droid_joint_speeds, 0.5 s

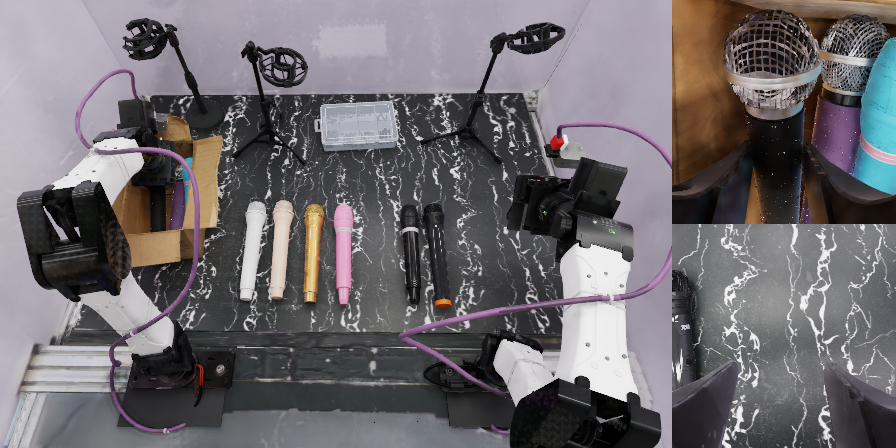R joints -20 55 49 -39 -12 -9, 262 -368 176, 73 -6 -68, -8 -100 -1, 61. L joints 9 102 74 -33 -14 7, 396 417 88, 44 31 -84, 17 -95 -26, 36. Camera -131 -17 834, 49 2 -87, 1 -100 -2

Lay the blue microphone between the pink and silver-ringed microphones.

[0.00, 0.00, 0.00, 0.00, 0.00, 0.00, 0.29, 0.00, 0.01, -0.01, 0.01, 0.00, -0.01, 0.40]
